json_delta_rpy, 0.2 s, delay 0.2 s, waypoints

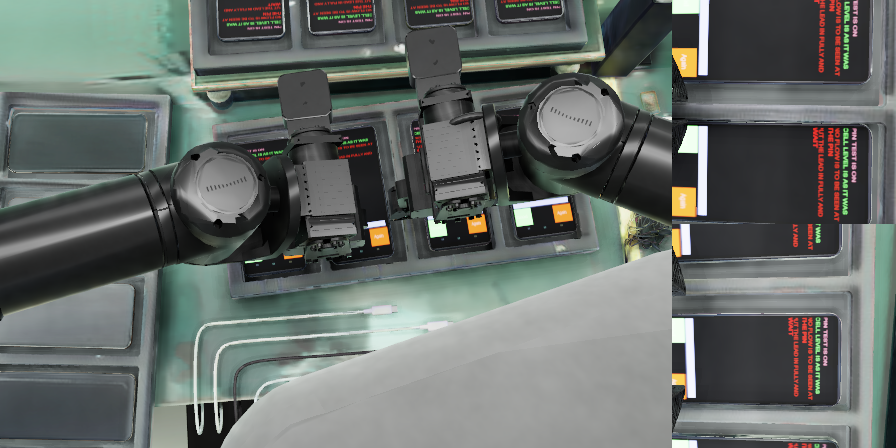R 329 -88 45, 3 -10 -99, 5 -99 10, 61. L 301 49 27, 1 0 -100, 6 -100 0, 11. Camera 150 46 929, 19 -1 -98, -8 -100 0

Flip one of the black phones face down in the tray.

{"right": {"position": {"x": -10.8, "y": -9.2, "z": -8.0}, "rotation": {"roll": -0.3, "pitch": 0.4, "yaw": 0.0}, "grip": 0.67}, "left": {"position": {"x": 0.1, "y": 0.3, "z": 0.1}, "rotation": {"roll": 0.1, "pitch": -0.4, "yaw": 0.4}, "grip": 0.00}}
